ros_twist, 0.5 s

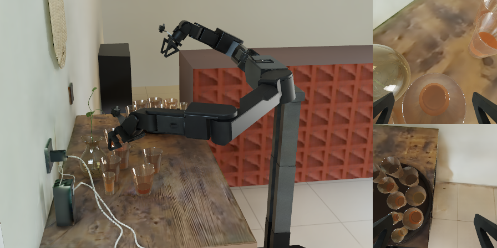R 401 -441 309, 64 9 -77, 14 -99 0, 98. L 608 236 98, 48 -45 -76, -67 -74 1, 93. Camera 506 1788 737, -9 -94 -34, -100 10 0

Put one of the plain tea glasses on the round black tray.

right_twist: {linear: {x: 0.000, y: 0.000, z: 0.000}, angular: {x: 0.00, y: 0.00, z: 0.00}}
right_gripper: {position: 0.100}
left_twist: {linear: {x: 0.000, y: -0.001, z: -0.018}, angular: {x: 0.00, y: 0.00, z: 0.00}}
left_gripper: {position: 0.093}
